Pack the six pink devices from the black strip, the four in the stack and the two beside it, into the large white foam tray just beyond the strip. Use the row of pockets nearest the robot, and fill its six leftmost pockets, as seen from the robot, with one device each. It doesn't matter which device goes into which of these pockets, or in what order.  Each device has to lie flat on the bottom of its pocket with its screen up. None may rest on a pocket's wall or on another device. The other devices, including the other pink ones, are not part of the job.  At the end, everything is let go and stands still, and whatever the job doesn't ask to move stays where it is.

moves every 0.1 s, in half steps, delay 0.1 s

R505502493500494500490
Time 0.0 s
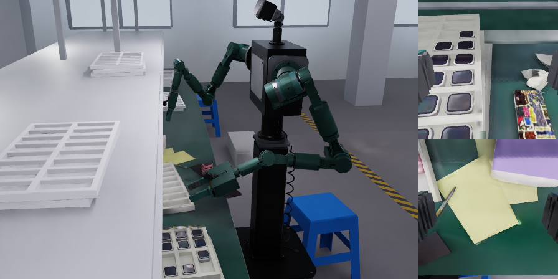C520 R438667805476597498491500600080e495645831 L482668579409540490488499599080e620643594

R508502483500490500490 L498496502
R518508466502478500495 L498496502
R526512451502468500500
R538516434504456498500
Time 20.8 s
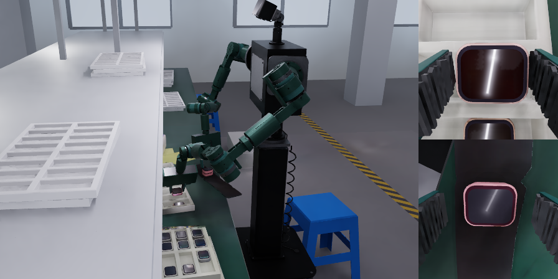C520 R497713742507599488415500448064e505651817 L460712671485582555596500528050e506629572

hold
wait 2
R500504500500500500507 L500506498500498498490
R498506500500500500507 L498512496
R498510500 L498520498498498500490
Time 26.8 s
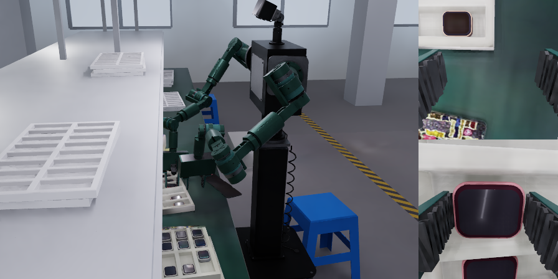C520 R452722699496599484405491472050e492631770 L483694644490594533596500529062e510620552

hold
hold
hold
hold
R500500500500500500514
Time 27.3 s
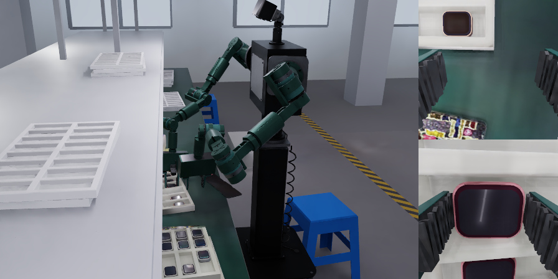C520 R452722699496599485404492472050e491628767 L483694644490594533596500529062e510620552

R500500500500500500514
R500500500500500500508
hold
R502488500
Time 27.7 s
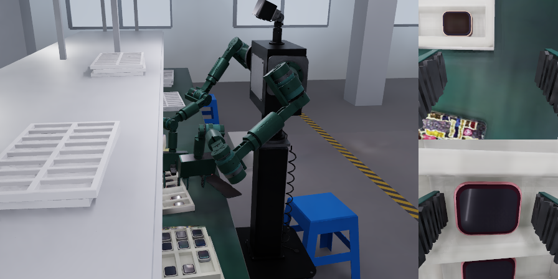C520 R452722699496599485404492472064e491628767 L483694644490594533596500529062e510620552

R502476500
R504460502
R504448502
R517456514500496500500
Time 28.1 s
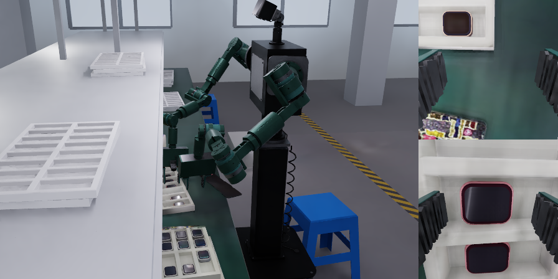C520 R452715698496599485404492472064e491630770 L483694644490594533596500529062e510620552

R531470528498494498500
R556486557498490496500
R572496575497488494500e511556600
R583500584495486491500e516552608
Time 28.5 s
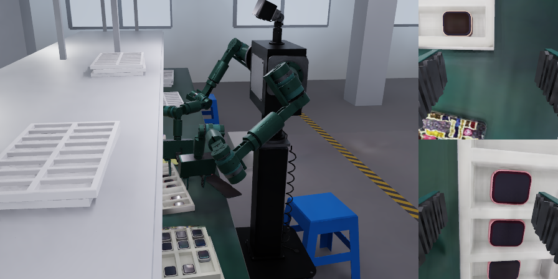C520 R461709706499598483406493467064e492638782 L483694644490594533596500529062e510620552

R586506594497484492500
R588506593495484491500
R590506593495484491500
R585510586497484492500
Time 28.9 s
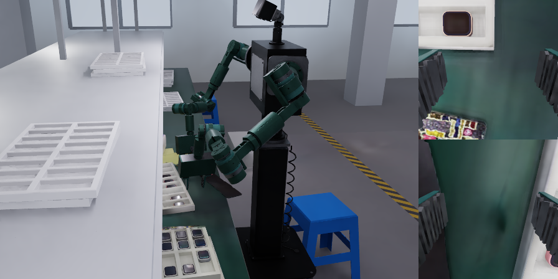C520 R480709725507597479410497457064e497647805 L483694644490594533596500529062e510620552

R579514581497486492500
R557526563499492494500
R541536543498496498500
R522532523
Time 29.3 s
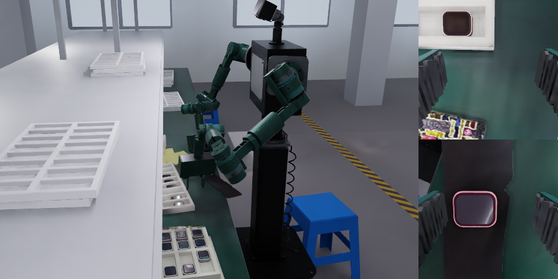C520 R494713740514596477414500449064e503650821 L483694644490594533596500529062e510620552

R507526509
R502512502
hold
hold
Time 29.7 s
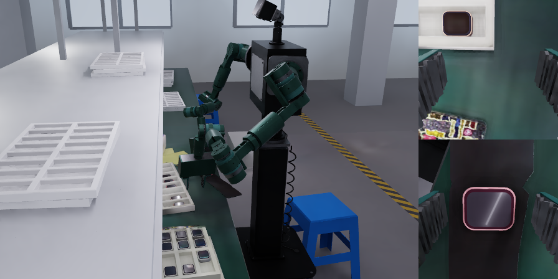C520 R496717742514596477414500448064e506651825 L483694644490594533596500529062e510620552

hold
R500510500500500500507
R500520498500500498507
R500526500
R500526500
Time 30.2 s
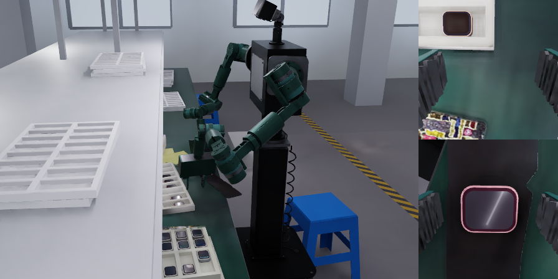C520 R496720742515596477414501448071e507651825 L483694644490594533596500529062e510620552

R500520498
R500514500
R500506500
hold
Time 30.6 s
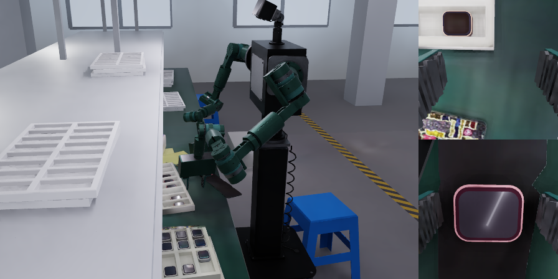C520 R496723742515596477414501448071e508652825 L483694644490594533596500529062e510620552

hold
hold
R500500500500500502472
R500500500500500500472
R500500500500500500481
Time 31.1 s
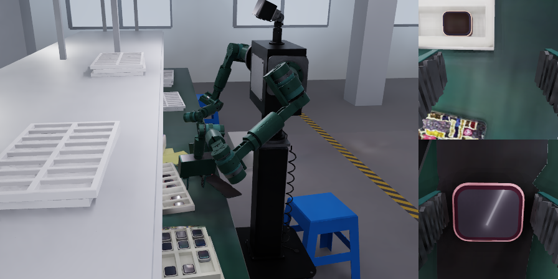C520 R496724742514596477414501448056e508652825 L483694644490594533596500529062e510620552

R500500500500500500492
R500488500500500500492
R500476500500500500493
R491456487
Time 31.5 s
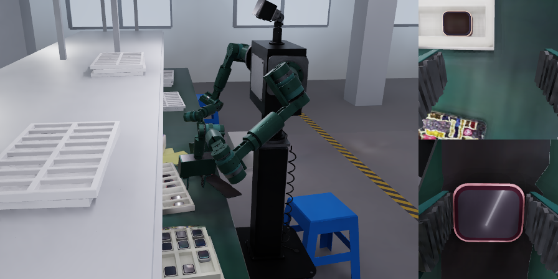C520 R497722742515596478414501448051e508652824 L483694644490594533596500529062e510620552

R485442476498502502490
R461446439490508501490
R442456411486510500490
R433464396486512500490
